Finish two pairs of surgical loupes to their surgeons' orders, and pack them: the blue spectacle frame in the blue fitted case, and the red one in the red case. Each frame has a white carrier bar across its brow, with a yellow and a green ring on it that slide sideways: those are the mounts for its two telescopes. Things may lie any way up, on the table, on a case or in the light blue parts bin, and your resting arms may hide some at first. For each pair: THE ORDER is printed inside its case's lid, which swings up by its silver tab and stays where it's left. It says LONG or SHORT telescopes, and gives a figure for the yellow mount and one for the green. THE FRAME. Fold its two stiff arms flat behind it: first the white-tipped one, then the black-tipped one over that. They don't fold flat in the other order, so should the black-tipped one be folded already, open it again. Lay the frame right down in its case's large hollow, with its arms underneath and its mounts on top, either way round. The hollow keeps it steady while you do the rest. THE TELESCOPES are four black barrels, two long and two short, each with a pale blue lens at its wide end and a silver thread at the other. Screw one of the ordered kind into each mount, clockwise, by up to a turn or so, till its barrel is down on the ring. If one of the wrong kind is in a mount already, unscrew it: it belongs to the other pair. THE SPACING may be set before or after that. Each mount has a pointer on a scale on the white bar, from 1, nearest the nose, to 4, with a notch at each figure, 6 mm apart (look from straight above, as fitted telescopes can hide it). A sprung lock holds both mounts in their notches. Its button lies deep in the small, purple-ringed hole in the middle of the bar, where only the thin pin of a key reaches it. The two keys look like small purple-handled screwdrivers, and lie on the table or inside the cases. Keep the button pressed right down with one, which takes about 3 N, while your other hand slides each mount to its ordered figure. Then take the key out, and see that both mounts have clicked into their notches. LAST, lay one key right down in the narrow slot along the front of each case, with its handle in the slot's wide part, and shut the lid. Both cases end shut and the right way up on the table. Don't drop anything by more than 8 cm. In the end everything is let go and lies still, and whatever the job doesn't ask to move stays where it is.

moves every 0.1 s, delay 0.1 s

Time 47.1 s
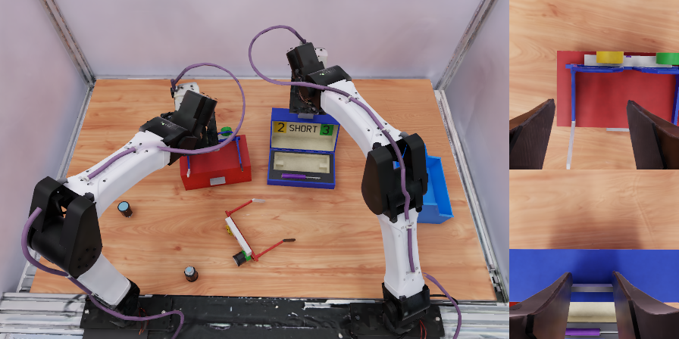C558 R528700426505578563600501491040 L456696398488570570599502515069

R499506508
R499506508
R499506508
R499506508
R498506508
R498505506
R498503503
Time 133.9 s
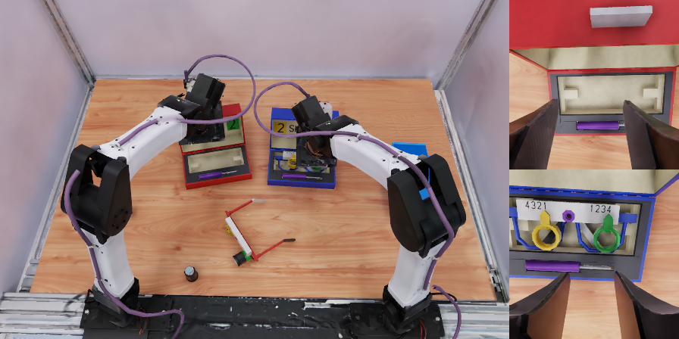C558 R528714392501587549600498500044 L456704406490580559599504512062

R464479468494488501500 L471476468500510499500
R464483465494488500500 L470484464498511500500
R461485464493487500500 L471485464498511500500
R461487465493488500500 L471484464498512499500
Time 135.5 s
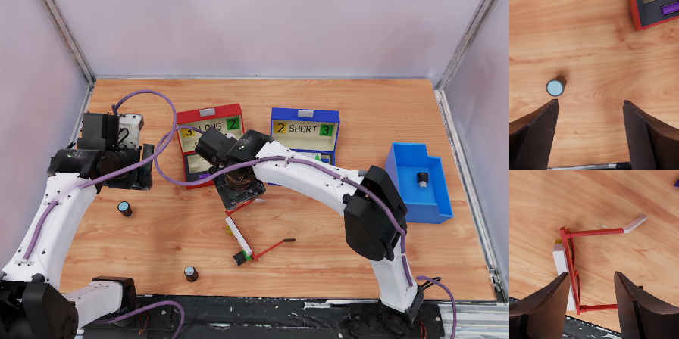C558 R484709360487595527589499546044 L424694368508584554599500486062

R488505484495496498500 L498496492502506499500
R490504486496497499500 L500496495502505499500
R492504487496497499500 L501496497502504499500
R493505487496497498500 L501496498502503499500
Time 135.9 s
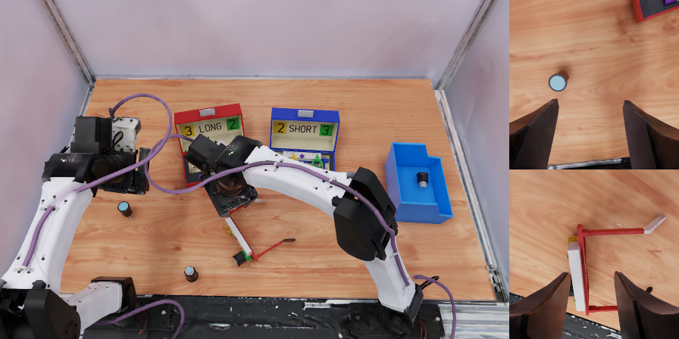C558 R481711358487596525587499549044 L424694367510584554599499483062

R492505487497497498500 L501496499502503499500
R492505487497497498500 L500496499502503500500
R494504487497497499500 L500496499
R495501490497498499500 L501497499
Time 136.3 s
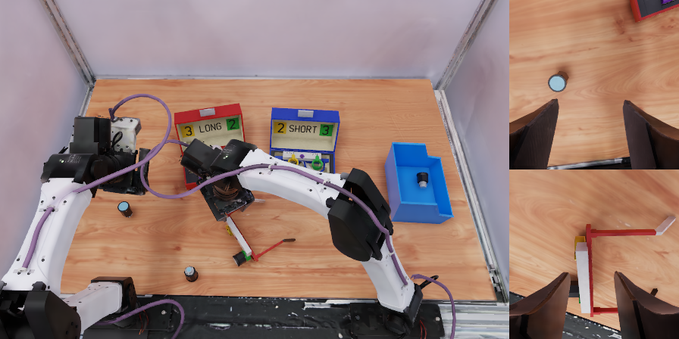C558 R479713356487596523586499551044 L424693367511583555598499481062

R497500492
R497500493
R499500493
R499500493
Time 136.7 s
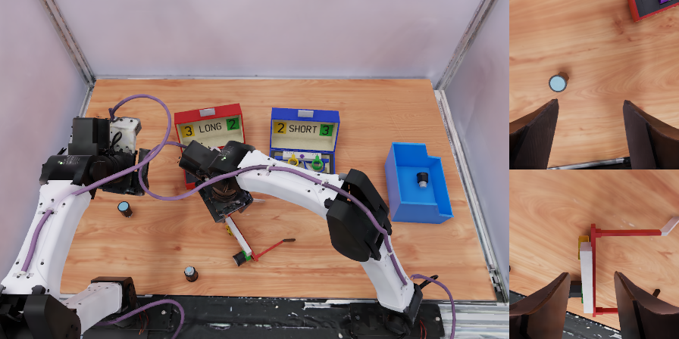C558 R478713355487596523586500551044 L424692367511583555598500480062

R499500493
R499500493
R499500494
R500500497
hold
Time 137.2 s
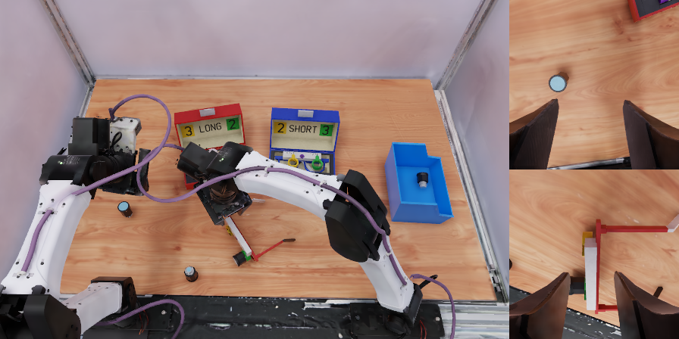C558 R478713354487597521585500552044 L424692367511583555598500480062

hold
hold
R500502497501500502500
R500504494502500504500
R505507486502500505500
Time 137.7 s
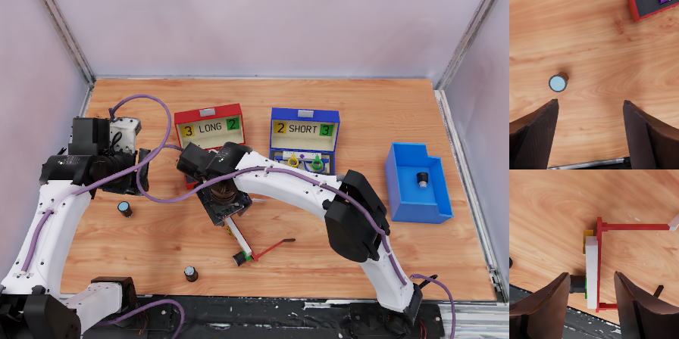C558 R479715353488597520586500552044 L424692367511583555598500480062

R511507479501500505500
R510499479502500506494
R506493482503500508494
R505493488503500506495
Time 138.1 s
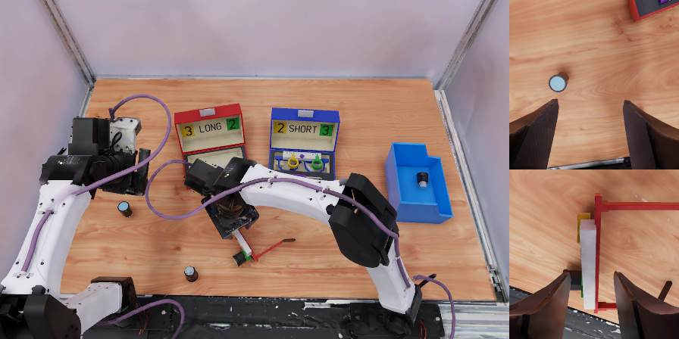C558 R483718346488597519585500552039 L424692367511583555598500480062

R508496491501500502500
R502501497502500504500
R498506501503500506500
R496508502503500507500
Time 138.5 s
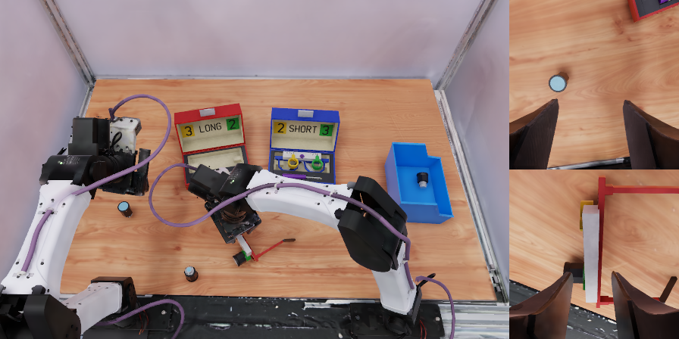C558 R484720344487597520585501552039 L424692367511583555598500480062

R495505502503500506500
R493502503503500506500
R495500502503500505500
R501502499502500502500
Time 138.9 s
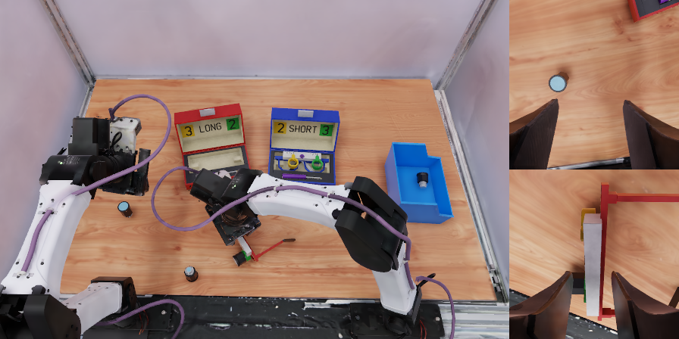C558 R482722345484596521585503552039 L424692367511583555598500480062

R505504497500500500500
R508504496500500498500
R508505496
R508505496
R508505496
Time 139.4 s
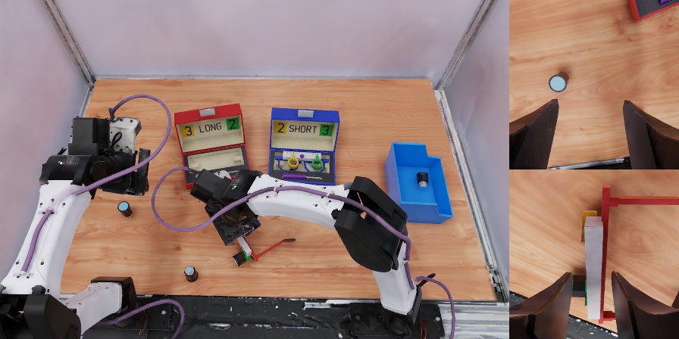C558 R483723345484597521586503552039 L424692367511583555598500480062

R507503497
R507503497
R505501498500500499469
R502498500501500500469
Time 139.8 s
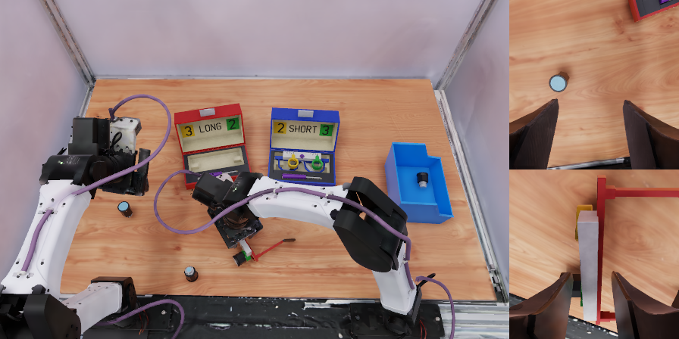C558 R485725343487597519586501552024 L424693367511583555598500480062

R498494502501500501478
R498494502501500501492
R498494502501500501492
R498494502501500501492
R498494502
R498495502
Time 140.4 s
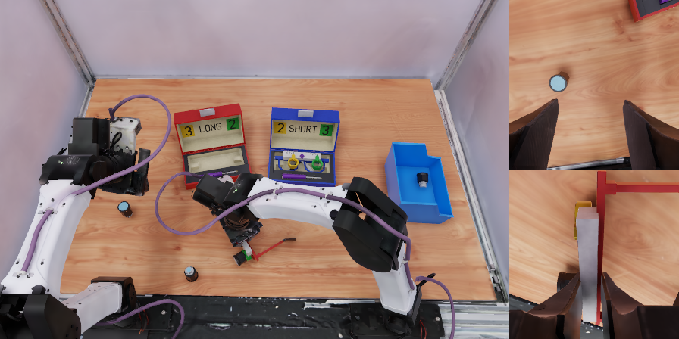C558 R485725343487597519586501552017 L424693367511583555598500480062

R498496502
R499497502
R499497502
R498498501
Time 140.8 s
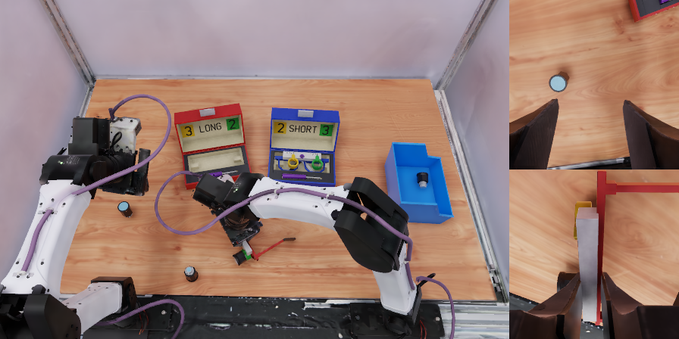C558 R485724343487597520586501552017 L424693367511583555598500480062

R499498501
hold
hold
hold
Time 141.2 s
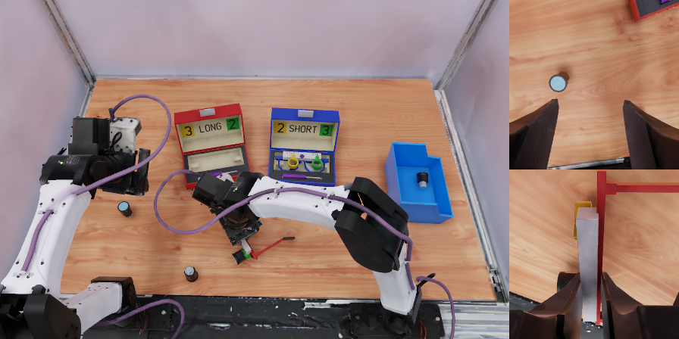C558 R485724344486597520586501552017 L424693367511583555598500480062

R505491499499500499490 L515494503505506494500
R509481498498500497490 L529489505510512489500
R508464500489502502490 L552484501514521482494
R507452503481504508490 L570479498519529476494
R507448508470506517490 L582475494520536472491
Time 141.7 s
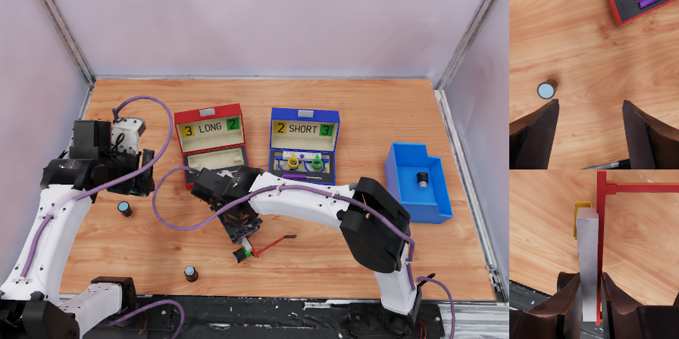C558 R484715344484597516586505551017 L433691366527577558594492468057

R511449512463507522490 L586473493521539470495
R511453509460506526490 L587471493520541470492
R506453504459504531490 L587470492520543470495
R498453503463502537490 L575470492518538474494
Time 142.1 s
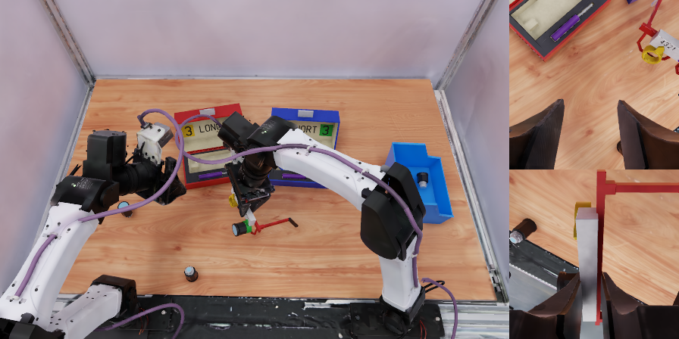C558 R489697354459591491586542530017 L459687363568554550569476432048

R492451507467501541490 L563472493516533477500
R489457508474500539490 L539481495510521485500
R488460509480499537490 L522489495505512491500
R490475502486498525490 L510493496503506495500
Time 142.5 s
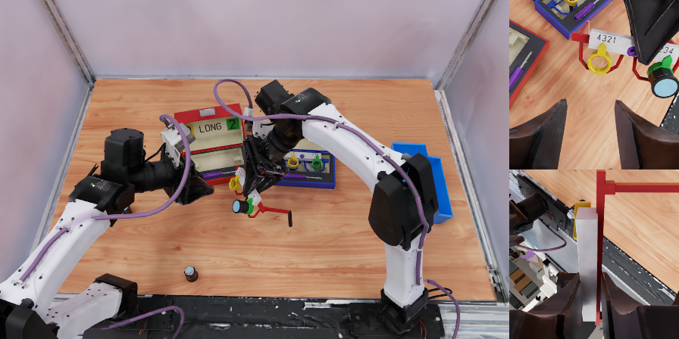C558 R489687358436573478572568514017 L469683362582542540553474419046

R493487497489497516490 L507496496502505497500
R495495494491497509490 L506496496502505497500
R496498494493497507490 L506496496502505497500
R497500495493498506490 L506497496502504497500
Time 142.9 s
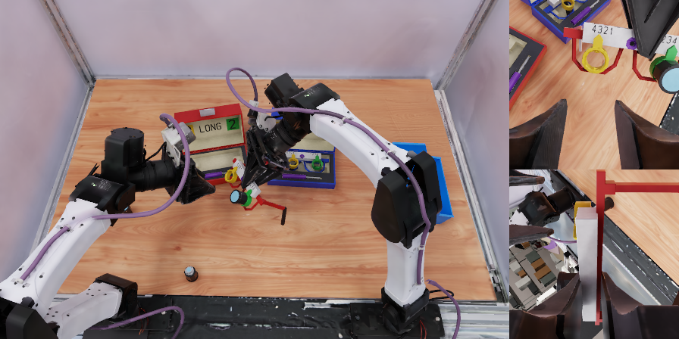C558 R488684359429566475566574512017 L469683362582541539552473419045

R497500496494498506490 L506497496502504497500
R497500496494498506490 L505497497502504498500
R497501496494498506490 L504497497501503498500
R497501496494498505490 L502497498
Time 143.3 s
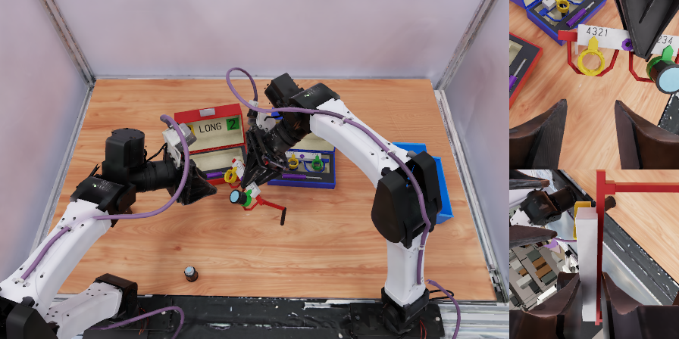C558 R488683358428564473564576511017 L471682361584539537549473417045

R497503496495498504490 L501498499
R498503498497498503490
R499504500
R500504501
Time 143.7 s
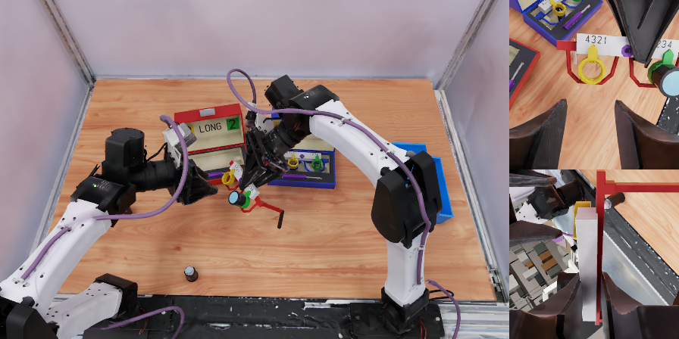C558 R487682357426561470561579510017 L471682361585538536548473416045

R500504502
R501503502
R501502502
hold
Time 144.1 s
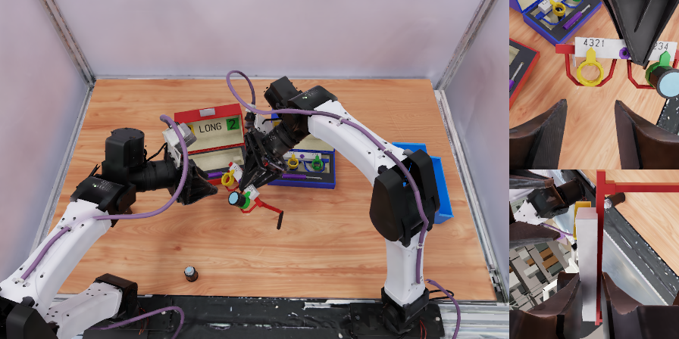C558 R487683357426561470561579510017 L471682361585538536548473416045

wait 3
L503500506503499500500
L507499512506499500500
L511501514507499499500
L512503516506499499500
L507507510502499500500
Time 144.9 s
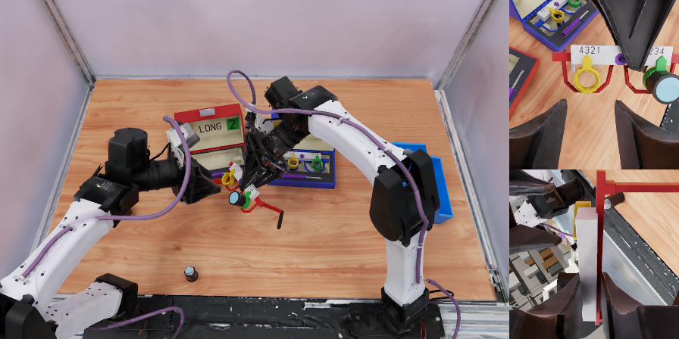C558 R487684357426561470561579510017 L474682362586536536546476414045

L503507505499499500500
L505505508501497500500
L508504512503496499500
L510503516505495499500
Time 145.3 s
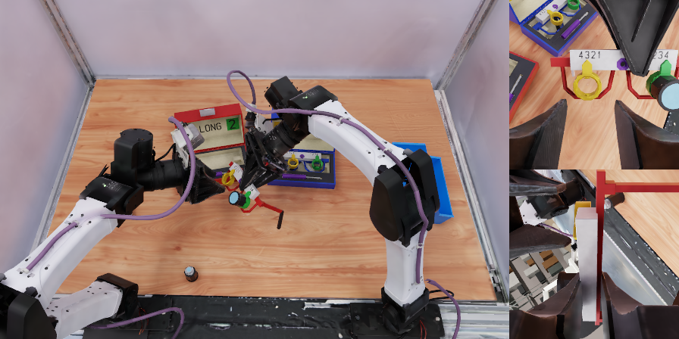C558 R487684357426561470561579510017 L477683363587535536545477414045

L506501516504495499500
L505501515503495500500
L506501513502496500500
L506502511501496500500
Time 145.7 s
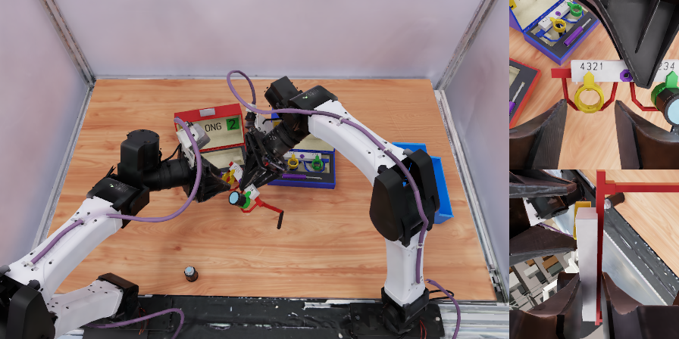C558 R487684357426561470561579510017 L478684365586534538546479414045

L505504508499498500500
L503505506498499501500
L504506504496500501500
L504505503496500501500
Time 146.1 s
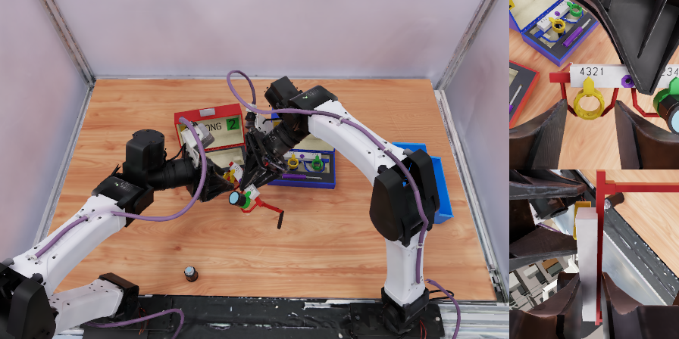C558 R487684357427561470561579510017 L480686365586535537546477414045

L503502502
L502499502
L501497503
L501497503
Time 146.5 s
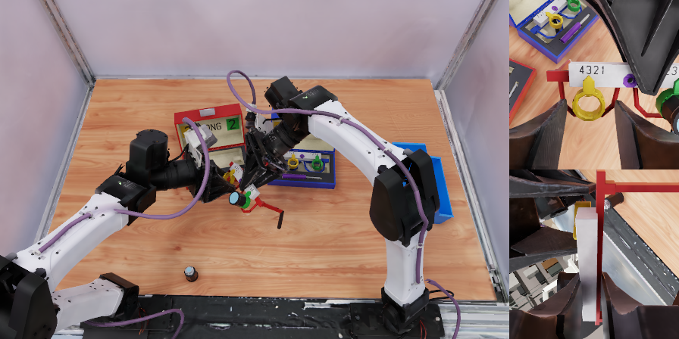C558 R487684357427561470561578510017 L480687365586536536546476414045

L501498503
L501498503
L501497503
L501497503
L500496503
L500497502
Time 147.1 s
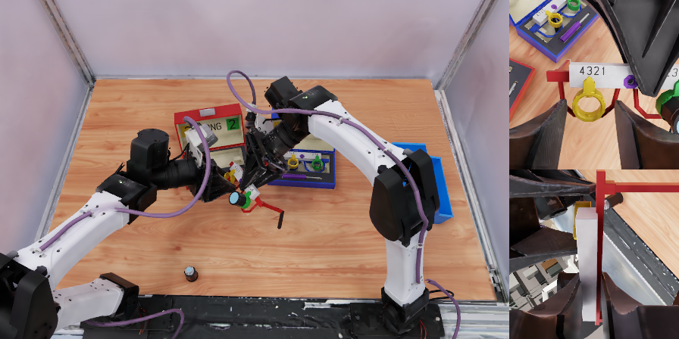C558 R487684357427561470561578510017 L481687366586536536546475415045

L500498501
hold
hold
hold
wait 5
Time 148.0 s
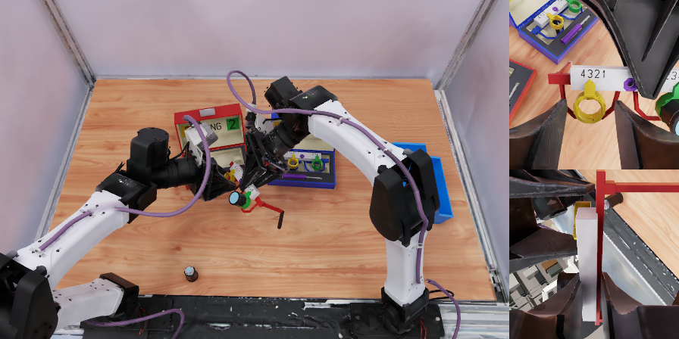C558 R487684357427561470561578510017 L481686366586536536546475415045

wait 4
L500500501
L501499502
hold
hold
L500501501500500500473
L500502501500500500473
L500502500500500500480
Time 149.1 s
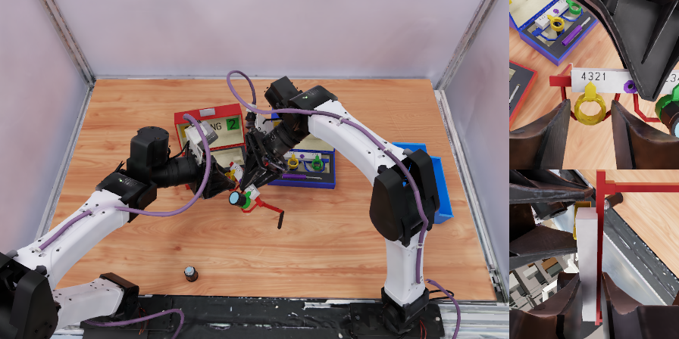C558 R487684357427561470562578510017 L481686366586536537546476415029

L500502500500500500490
L500502500500500500490
L500502500500500500490
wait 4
R500499499500500500522
R500499499500500500522
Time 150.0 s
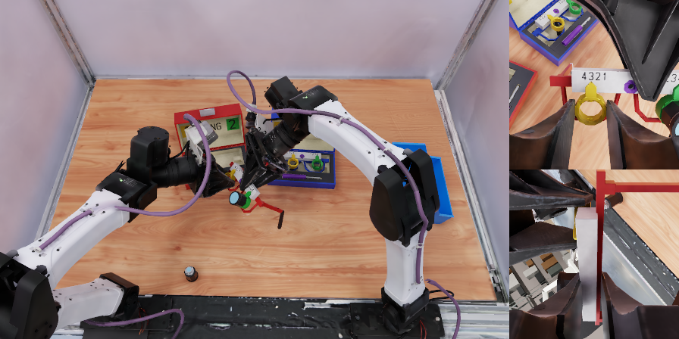C558 R487684357427561470561578510018 L481686366586536537546476415029

R500499500500500500520
hold
R501502500
R501502500
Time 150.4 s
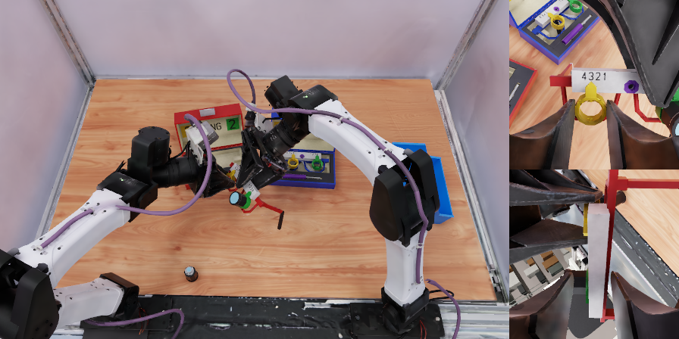C558 R487683357426560470560579510038 L481687366586537536547475415029

R501502500 L500497500
R509495503498501498500 L500497500
R517487505495500498500 L500496500
R523481511496500498500 L500496500
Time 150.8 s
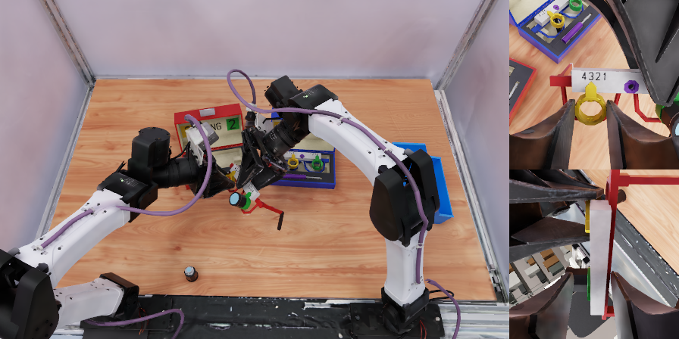C558 R489680358427561470561578508038 L481687366586537537547475415029

R527481515497500499500 L500497500
R524494522497505496494
R520507526497509493494
R521518538491519490482 L504494502507500501490
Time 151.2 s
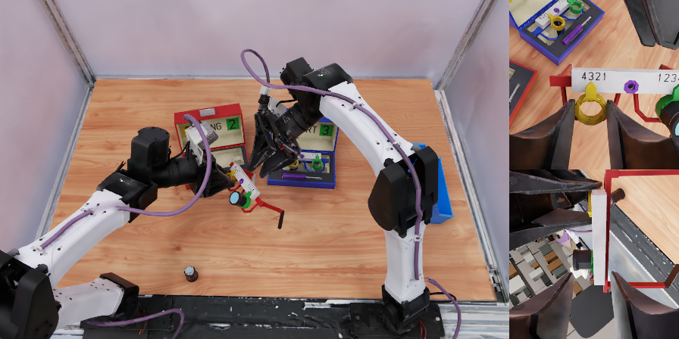C558 R495676365426561473562578505033 L481686366586536537547475415029

R524523549487527487486 L509489505514500502490
R528524557483534486479 L518484503524501504490
R529523561481537485488 L524481501532501506490
R524520550482533487483 L526479501537500506490
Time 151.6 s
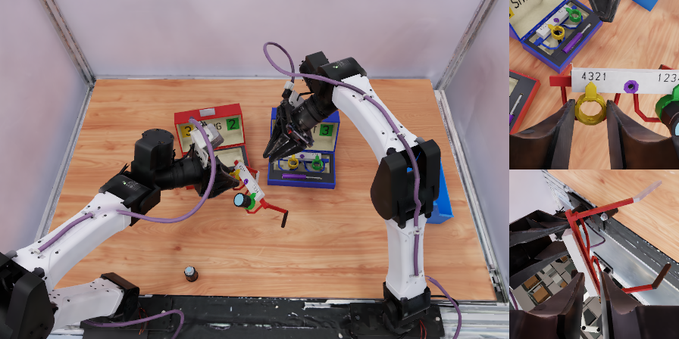C558 R503681379426566484567570475007 L486684365586533539544489411029

R518517540484529489492 L526477503539499505490
R510511521487519493500 L521478508535496503490
R504506509491511496500 L516479511531495501490
R501505503494505497500 L508487510521495501490
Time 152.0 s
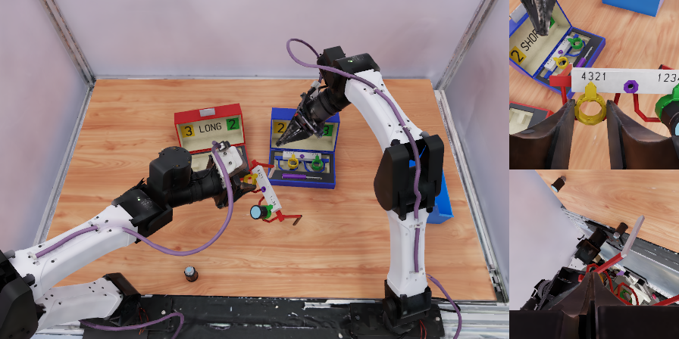C558 R507683387428569490564560452000 L495680361587524543540519410029

R501505503496503498500 L503495508512497502490
R501506502497502498500 L500498507506498502490
R502506502498502498500 L500499506504498501490
R502506502498501498500 L500500505503498501490
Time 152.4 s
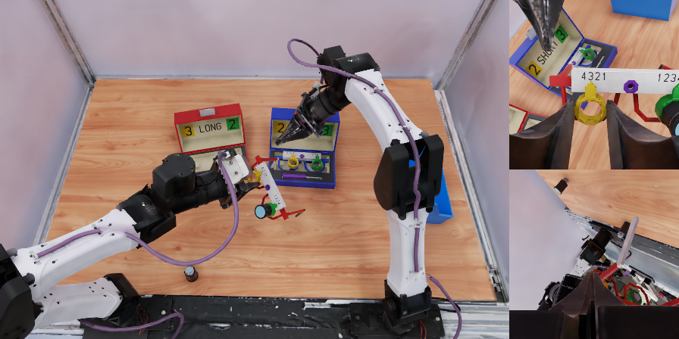C558 R507683387428569490563559450000 L495679362586521546540526412029

R502506502498501498500 L500500505502498501490
R502506501 L500500504
R502505501 L501500504
R502503501 L501499503
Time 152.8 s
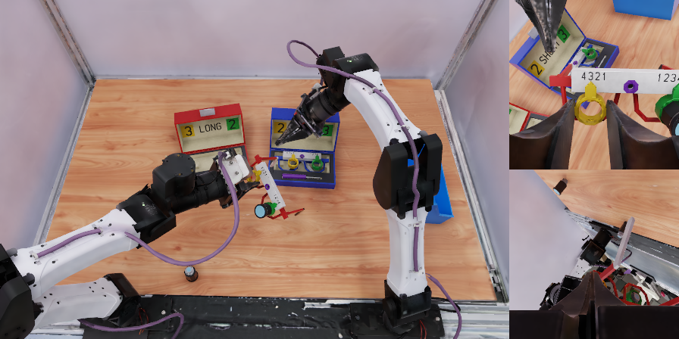C558 R507684388428569489563558449000 L495679363586521547541527413029

R502502501 L501499503
R501501500 L501498502
L501497502
L501497501
